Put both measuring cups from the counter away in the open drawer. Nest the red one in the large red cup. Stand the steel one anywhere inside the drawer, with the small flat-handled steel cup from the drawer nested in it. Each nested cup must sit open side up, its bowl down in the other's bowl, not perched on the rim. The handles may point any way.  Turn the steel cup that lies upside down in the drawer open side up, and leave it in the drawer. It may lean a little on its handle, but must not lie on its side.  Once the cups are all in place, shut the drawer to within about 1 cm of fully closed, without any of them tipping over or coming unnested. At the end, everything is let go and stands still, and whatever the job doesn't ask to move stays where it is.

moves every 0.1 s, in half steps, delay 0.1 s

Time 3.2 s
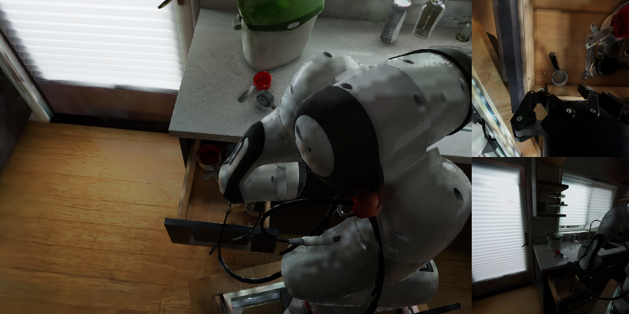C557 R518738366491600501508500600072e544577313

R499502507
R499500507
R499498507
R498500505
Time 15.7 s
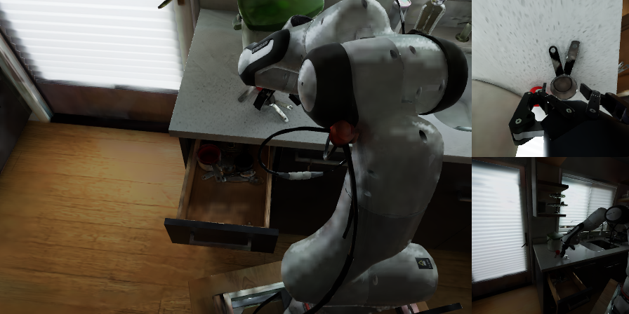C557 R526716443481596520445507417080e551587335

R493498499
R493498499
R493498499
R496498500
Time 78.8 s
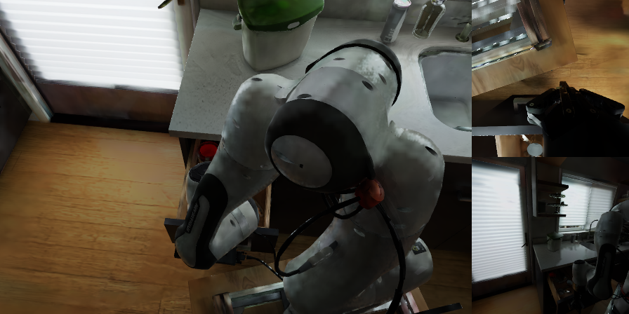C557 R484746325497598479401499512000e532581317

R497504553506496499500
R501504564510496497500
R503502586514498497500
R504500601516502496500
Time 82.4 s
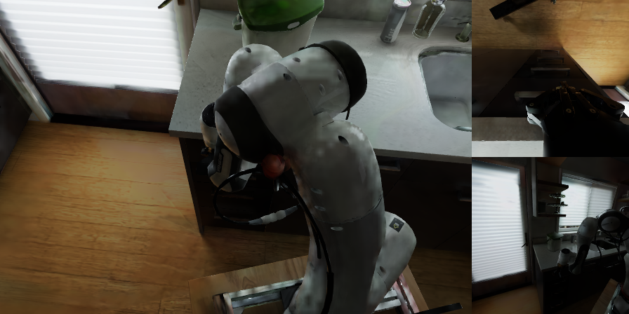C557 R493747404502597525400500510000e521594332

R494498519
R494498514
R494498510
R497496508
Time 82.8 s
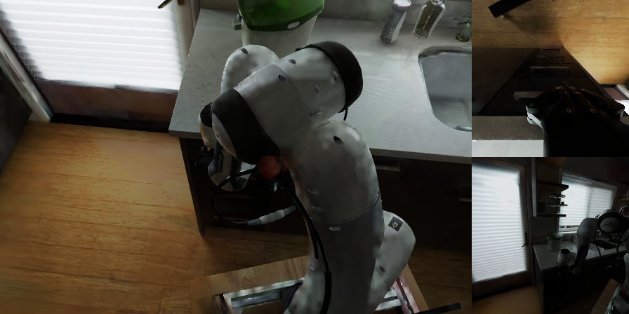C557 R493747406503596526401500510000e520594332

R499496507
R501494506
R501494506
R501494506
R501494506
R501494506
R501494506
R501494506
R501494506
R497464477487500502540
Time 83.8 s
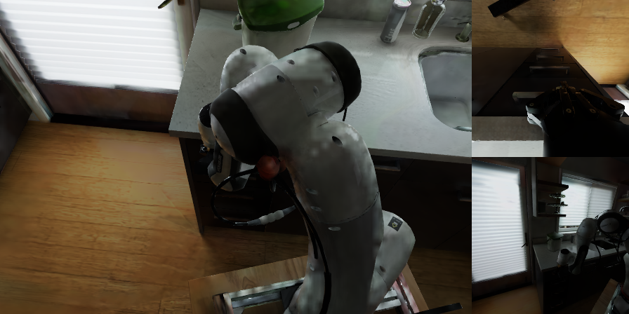C557 R493747406503596526401500510000e520594333

R494432447472500503540
R493402419460498504540
R498380394453496505540
R505406399463492503540
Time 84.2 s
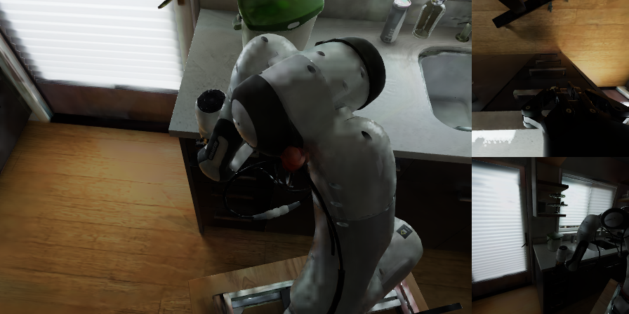C557 R490740404501599516401499514027e528590332

R511444410473490500540
R514484421483490497540
R514508430486492498534
R513514436487494497525
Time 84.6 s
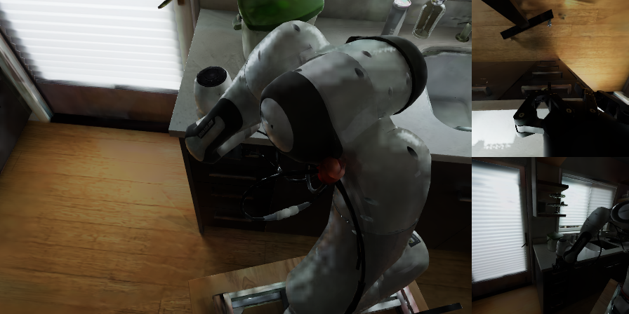C557 R489729400500600508401499513064e536584325

R513512442488494499516
R510506453491494500507
R508498471496496500500
R506492486
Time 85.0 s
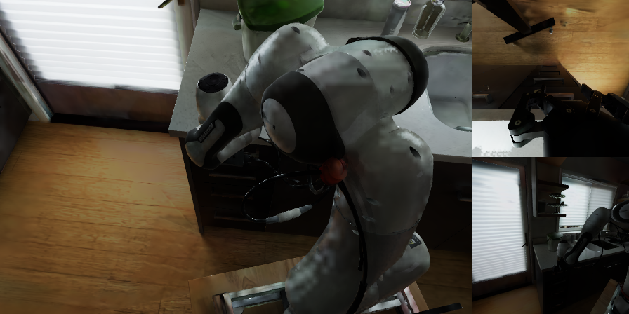C557 R491732393500600503401499511085e536583325

R503492496
R500494500
hold
hold
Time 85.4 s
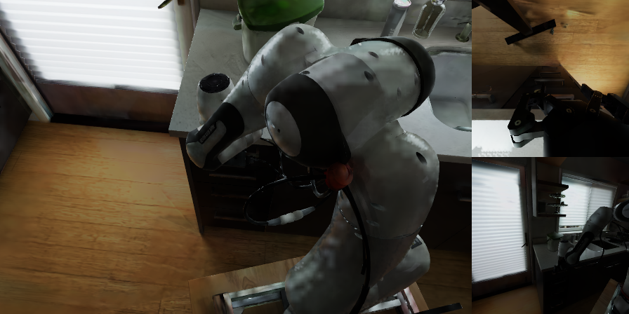C557 R491730392500600503401500510085e537582323

R497504504
R497504504
R497504504
R497504504
R497504504
R497504504
R497504504
R497504504
R497504504
R497504504
R497502504
R497500504
hold
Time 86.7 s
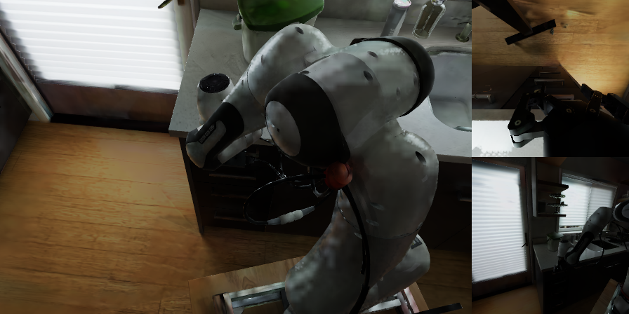C557 R491731392500600503401500510085e537582323

hold
hold
hold
hold
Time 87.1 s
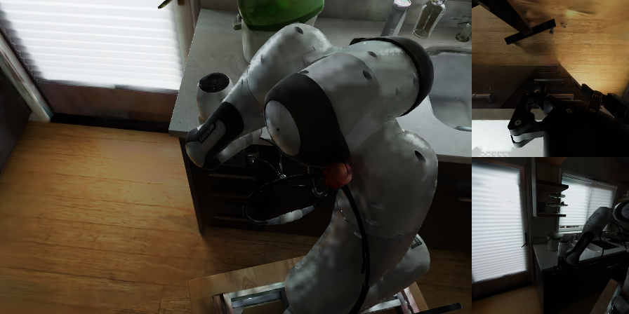C557 R491731392500600503401500510085e537582323

done
